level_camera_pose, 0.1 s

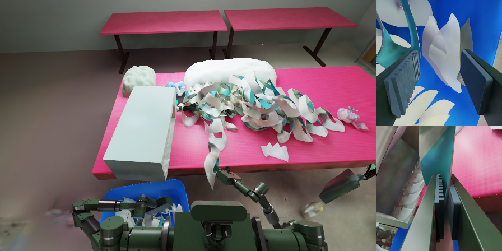R 158 1005 521, -59 28 76, 67 70 26, 5. L -148 1217 333, 38 92 8, 89 -39 24, 40. Camera 1132, -1 76 65, 100 1 0
R539751380441528576567570526005 L463804333538592508589461524040

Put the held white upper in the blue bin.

R539751380441528576567570526000 L469794337550586512583449521040
